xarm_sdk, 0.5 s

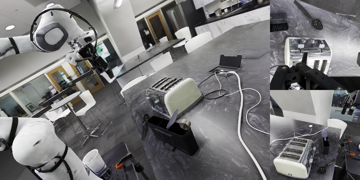R 327 230 443, 15 29 -94, -25 93 25, 88. Camera 304 -536 522, 14 94 -30, 84 -27 -47
arm.set_servo_cartesian([326.9, 229.6, 443.4, 165.3, 12.5, -168.1])
arm.set_gripper_position(850)

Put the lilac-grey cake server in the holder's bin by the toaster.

arm.set_servo_cartesian([343.8, 200.3, 426.9, 163.3, 10.2, -167.8])
arm.set_gripper_position(405)
